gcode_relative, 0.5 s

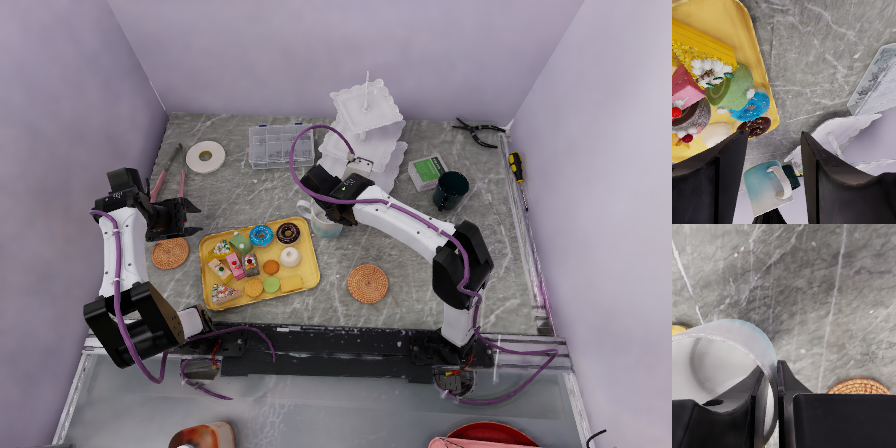R 306 -29 132, 58 -13 -80, -28 -96 -4, 9. L 262 343 147, 39 -11 -91, 91 17 37, 41. Camera -161 -13 972, 46 1 -89, 4 -100 1

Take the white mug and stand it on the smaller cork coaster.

T1 G91 G1 X0.1 Y0.8 Z-0.1 A-0.1 B0.0 C0.0 S0.0
T2 G91 G1 X36.6 Y-48.9 Z6.3 A0.5 B6.2 C-7.2 S46.3
